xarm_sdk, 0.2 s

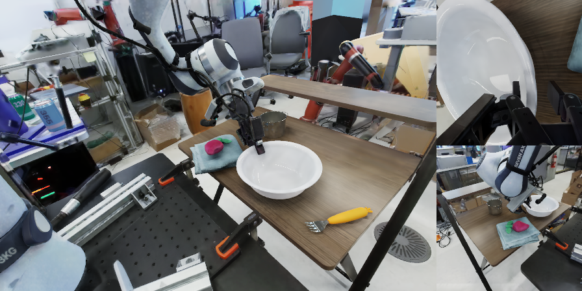R 531 54 53, -14 -61 -78, 18 76 -62, 36. Camera 180 -333 420, 42 73 -53, 81 -57 -15
arm.set_servo_cartesian([530.9, 53.9, 53.3, -141.4, 0.0, 166.9])
arm.set_gripper_position(352)

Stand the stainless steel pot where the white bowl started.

arm.set_servo_cartesian([533.1, 53.0, 62.2, -140.9, 0.2, 166.9])
arm.set_gripper_position(393)
